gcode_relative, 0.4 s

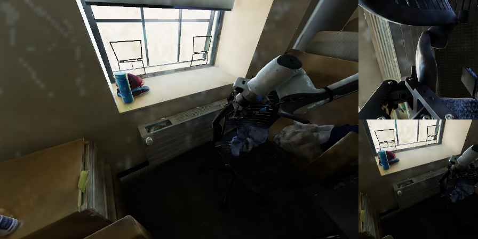R 608 500 373, 45 12 -88, -88 -10 -47, 63. Camera 113 873 783, 75 -14 -65, -17 -98 1

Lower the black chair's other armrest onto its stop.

G91 G1 X-55.3 Y0.6 Z-65.2 A-0.1 B-12.5 C-2.4 S62.6
